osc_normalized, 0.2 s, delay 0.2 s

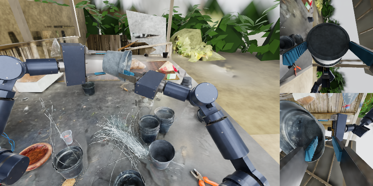R 665 66 567, 37 92 16, -93 37 4, 32. L 730 166 591, 59 -80 -12, -2 -17 99, 92. Base. Camera 142 1 774, 87 0 -50, 0 -100 1

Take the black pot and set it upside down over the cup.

[-0.052, -0.124, -0.015, 0.000, 0.000, 0.000, 0.31, 0.021, 0.134, 0.051, 0.014, -0.013, 0.013, -0.74, 0.000, 0.000, 0.000]
